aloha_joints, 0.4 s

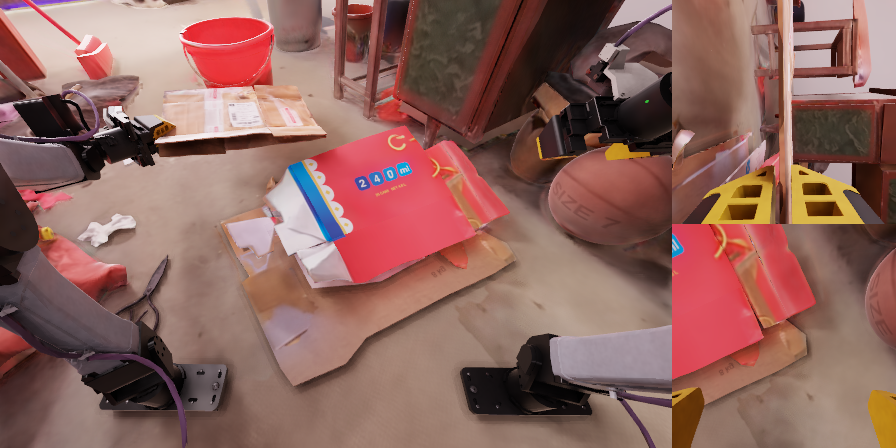R joints -13 78 99 -84 -5 -12, 275 -360 318, 45 -2 -89, 0 -100 2, 93. L joints 28 97 61 18 63 -70, 449 380 249, 80 -59 -14, 7 -14 99, 5. Camera -79 13 566, 64 1 -77, 1 -100 0
[0.481, 1.699, 1.069, 0.319, 1.100, -1.215, 0.05, -0.230, 1.362, 1.723, -1.470, -0.088, -0.209, 1.00]

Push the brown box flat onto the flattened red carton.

[0.368, 1.514, 0.884, 0.423, 0.994, -1.251, 0.00, -0.230, 1.362, 1.723, -1.470, -0.088, -0.209, 1.00]
